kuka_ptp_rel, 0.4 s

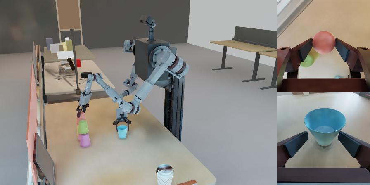R joints 99 -79 -133 -91 51 46 -48, 320 94 45, 21 79 -58, 97 -26 0, 76. L joints -125 -99 148 -89 -19 94 -20, 605 -11 188, 25 -24 -94, -70 -72 0, 57. Torso joints 623. Base. Head 0 50. Camera 807 1665 956, -34 -87 -34, -93 37 0

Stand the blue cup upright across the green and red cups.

R: PTP_REL {A1 0.86, A2 -1.69, A3 -1.01, A4 2.99, A5 -0.25, A6 -1.54, A7 -0.58}
R: GRIP(37.0)
L: GRIP(15.7)
